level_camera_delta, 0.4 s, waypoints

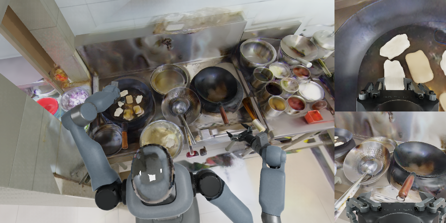R 374 1035 436, -35 58 74, 89 -4 46, 103. L -383 1197 725, -7 94 34, 99 9 -4, 40. Camera 1329, -2 88 47, 100 2 0

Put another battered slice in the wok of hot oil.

L501502501500500500516
